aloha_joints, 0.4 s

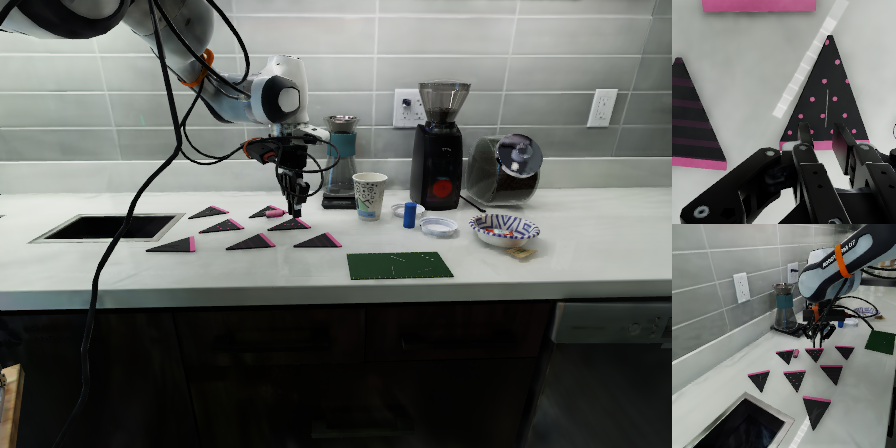R joints 22 42 6 -79 -6 123 35, 663 322 42, 2 1 -100, 9 100 1, 22. Camera 261 -426 351, 53 76 -38, 82 -58 0
[0.376, 0.742, 0.101, -1.387, -0.107, 2.154, 0.606, 0.25]

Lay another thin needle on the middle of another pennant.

[0.281, 0.681, 0.092, -1.433, -0.091, 2.114, 0.498, 0.25]
